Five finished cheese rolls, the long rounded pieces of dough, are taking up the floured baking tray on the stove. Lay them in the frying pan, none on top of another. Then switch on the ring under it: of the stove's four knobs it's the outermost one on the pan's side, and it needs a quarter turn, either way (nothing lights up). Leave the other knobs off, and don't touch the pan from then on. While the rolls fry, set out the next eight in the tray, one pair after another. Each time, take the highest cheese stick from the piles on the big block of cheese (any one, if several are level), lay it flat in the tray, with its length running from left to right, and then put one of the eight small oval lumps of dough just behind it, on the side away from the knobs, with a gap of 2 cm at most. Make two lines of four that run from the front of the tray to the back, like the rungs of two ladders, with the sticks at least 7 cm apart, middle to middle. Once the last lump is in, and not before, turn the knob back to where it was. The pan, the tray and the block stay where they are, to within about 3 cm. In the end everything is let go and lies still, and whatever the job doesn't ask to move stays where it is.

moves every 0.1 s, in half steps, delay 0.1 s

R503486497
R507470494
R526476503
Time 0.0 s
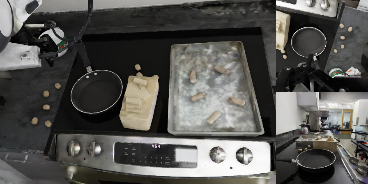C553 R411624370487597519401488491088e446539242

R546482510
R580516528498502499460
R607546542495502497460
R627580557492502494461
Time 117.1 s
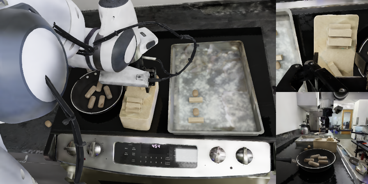C553 R466684387497600500402498521071e447546297

R490522494500508494500
R501530502500508494500
R503530505500506494500
R505530509498506494500
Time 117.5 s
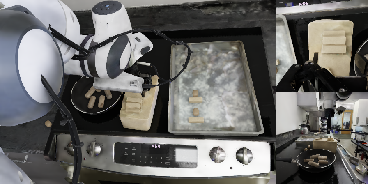C553 R463686385498600500403498522071e446545296

R502522506499508496500
R499512504499508496500
R499508504501508496500
R500506506501506498500
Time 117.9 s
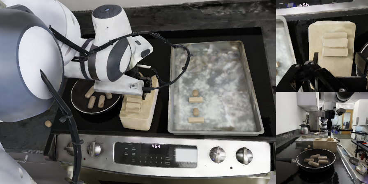C553 R463688384499600499403499523071e445546297

R500504506501506498500
R500504506499506498500
R500504508499506498500
R500504508499506498500
R500504508499506498500
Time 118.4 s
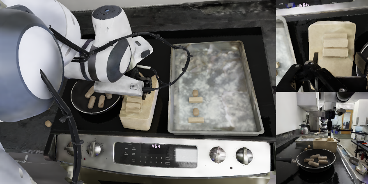C553 R463688384499600500403499523071e445546297

R500504508
R502504508
R504502507
R506502507
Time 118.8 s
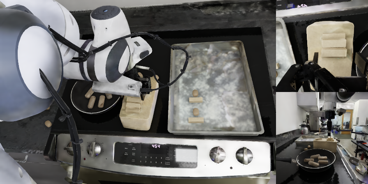C553 R463688384499600500403499525071e445546298

R505500505
R503500503
hold
hold
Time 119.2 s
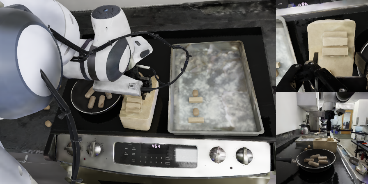C553 R463688385500600500403500526071e445546299

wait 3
R499512498
R499526498500498500500
R499532498
R498534501
R498524501
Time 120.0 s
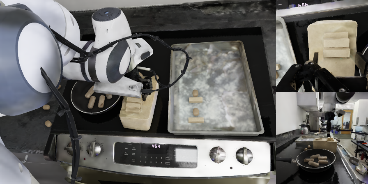C553 R464691384500600499404500527071e444547300

R497514503
R497506505502494501500
R497502505502494501500
R497500505502494501500
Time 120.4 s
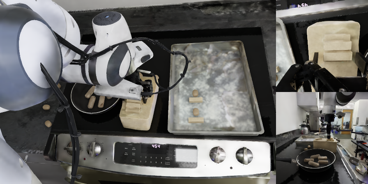C553 R464693384501600499404501527071e443548302

R497500503502494501500
R497502503502496501460
R500502500501498502460
R502502499501498502460
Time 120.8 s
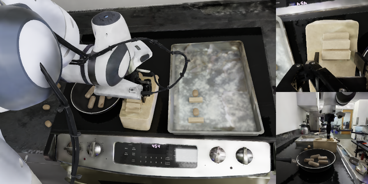C553 R463693385500600500403500525058e443548302

R504502499500500500460
R504500499500500500460
R504498499500500500460
R504482499500500500460
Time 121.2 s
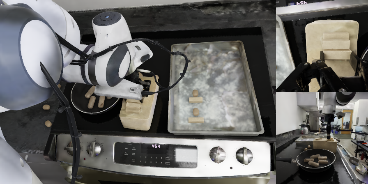C553 R463693385500600500403500524050e444548302

R506466498
R530456513
R557448526500496500490
R599464546498492499490
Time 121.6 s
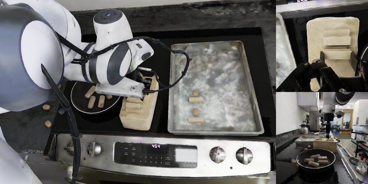C553 R465691387500600501403499525050e444548302

R632482560496490499490
R652508573494488500490
R660532585494488500490
R653554591494486500490
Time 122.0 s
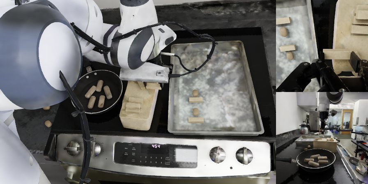C553 R488688396500600503402499520050e450553308

R644568598494484500490
R620576590492486500490
R601576583494488502490
R572574568494490502490
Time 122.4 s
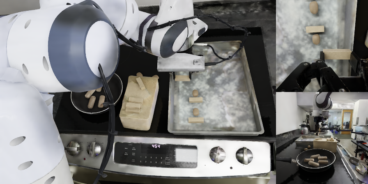C553 R507696406501600502401501514050e457564320

R552568556497492503490
R531564546497494503490
R519562538497494503490
R506550531
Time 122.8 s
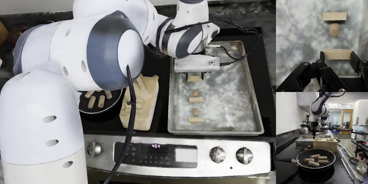C553 R517709412501600501401501510050e463577328

R501540527
R497524521
R496514518
R494504510
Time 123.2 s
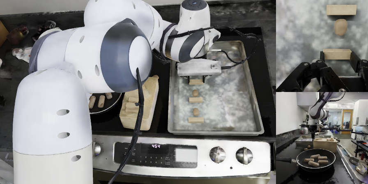C553 R518715414500600500400500509050e465582331

R494496502
R494492500
R492492502
R492492502
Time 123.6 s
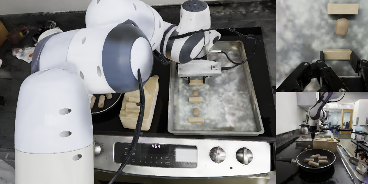C553 R518716414500600500400500509050e465583332

R492492502
R492492502
R492492502
R492492502
R492492502
R494492502
R496492499
R496494499
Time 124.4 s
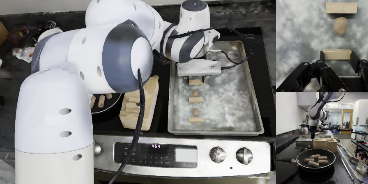C553 R517716415500600500400500509050e465583332

R497494497
R497496497
R499498496
hold
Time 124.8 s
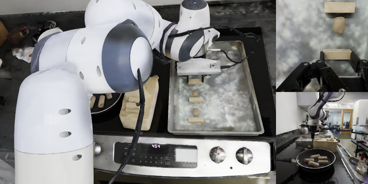C553 R517715415499600500400499509050e465583332

R501500496
R501500496
R501500496
R501500496
R501500496
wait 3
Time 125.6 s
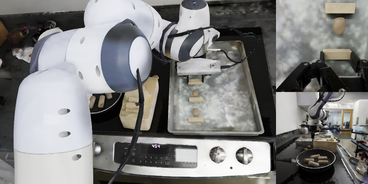C553 R517715414500600499400500509050e465583332

hold
hold
hold
R501498502500500500514
R501498502500500500513
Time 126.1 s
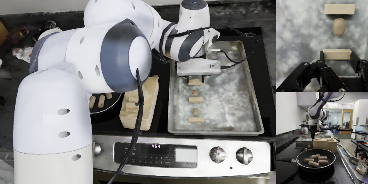C553 R517715414500600499400500509050e465583331

R500482500500500500513
R500466500500500500508
R500426500500500500483
R497394497500498500483
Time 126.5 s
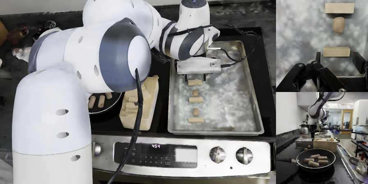C553 R517711415500600500400500509063e464580330

R468382496498498501483
R440384493498496499489
R392412492498494499500
R357438491495494497500
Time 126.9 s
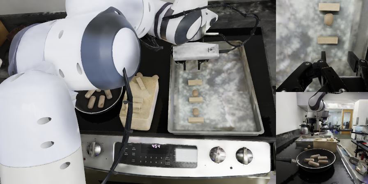C553 R510694417498600502400498507046e459571325

R331466489495494495500
R323484490495494495500
R326498491497494495500
R333506495500494494500
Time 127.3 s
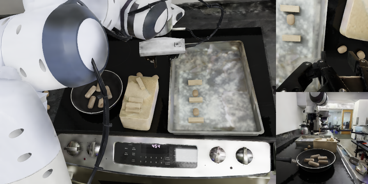C553 R481690416497600499400497502046e449564321

R338512500502494493500
R339514504502494493500
R339514508502492493500
R338514513504492493500
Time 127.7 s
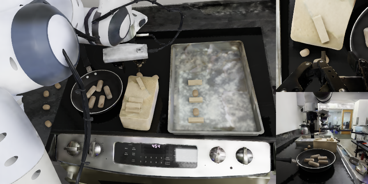C553 R457691416497600498400497498046e440562318

R336514515504492493500
R335516518504492493500e458516505
R336520521504494493500e457524510
R336522528505494495500
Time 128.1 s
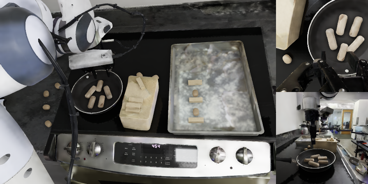C553 R426693414498600497400497492046e431562317

R336522536505494495500
R335528540507494494500
R331534541504494493500
R329538542502496493500
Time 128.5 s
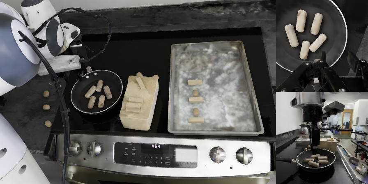C553 R402694414497600498401497488046e424565317

R339542541502496493500
R352546542502498493500
R385552541502498493500
R411554540502500493500
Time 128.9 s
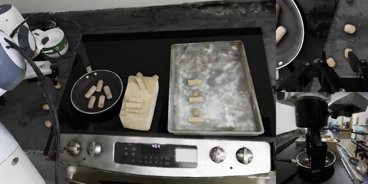C553 R375698415498600499401497484046e414573319

R439558541
R455560541
R472562541
R483564538
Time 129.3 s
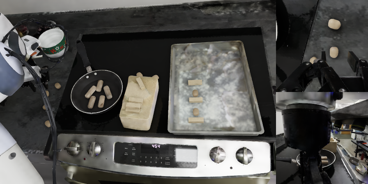C553 R366705417498600499401498483046e410581321

R490556534
R495546528
R497528521
R498514517
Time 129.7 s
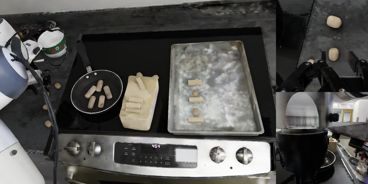C553 R366710418499600499402499483046e408586323

R498508517
R498508517
R498508517
R498508517
R498508515
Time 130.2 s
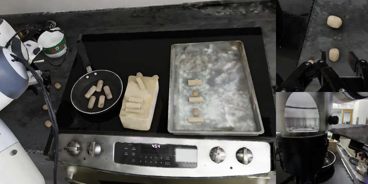C553 R366710418500600499401500483046e408587323

R497510513
R501510510
R502508508
R501504504
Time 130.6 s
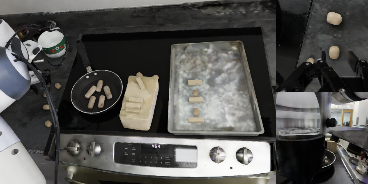C553 R366711420501600500401501484046e408588324

hold
R498498499
R497496497
R499498496
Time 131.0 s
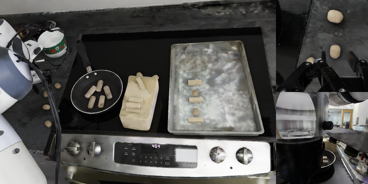C553 R365712420500600500401500484046e409589325

R501498496
R503498497
R503498497
R503498497
R503498497
R503498497
R503498497
R503498497
R503498497
R503498497
R503498497
R503498497
R501514498498506501500
R501530498498516501500
R499536498500514500500
R498540501500510500500
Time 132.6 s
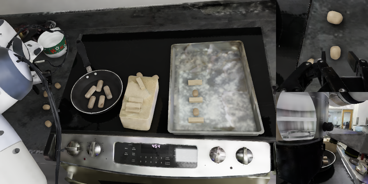C553 R366713420501600499401501487046e409589325

R495532503501506502500
R492522508503506503500
R489514511503504503500
R487510514503504503500
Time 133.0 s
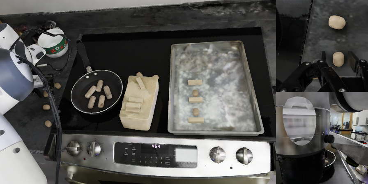C553 R367716418502600498401502489046e408591325

R487508514503504503500
R487508514503504503500
R487510514503502503460
R489510511503502503460
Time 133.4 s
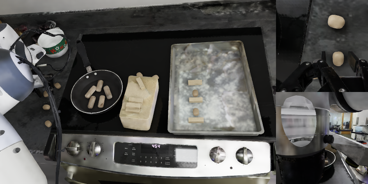C553 R366716419501600498400501490044e408591325

R492508508503502503460
R497504505502500501466
R499498502502500499475
R500496500500500500485
